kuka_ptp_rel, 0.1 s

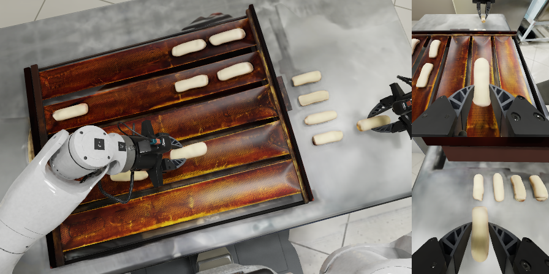R joints 10 -12 -53 -54 45 -43 73, 297 -519 52, 1 52 -85, 100 0 1, 31. L joints 47 -36 -36 -120 -28 45 -53, 319 14 148, -1 -66 -76, -100 1 0, 32. Camera 153 -6 940, 24 -6 -97, -24 -97 0

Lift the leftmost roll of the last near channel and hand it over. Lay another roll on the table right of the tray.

R: PTP_REL {A1 -2.08, A2 -1.00, A3 -0.23, A4 1.03, A5 0.80, A6 -1.01, A7 -1.32}
R: GRIP(28.8)
L: PTP_REL {A1 -0.75, A2 0.26, A3 0.83, A4 -0.01, A5 -0.53, A6 -0.09, A7 0.46}
L: GRIP(30.4)
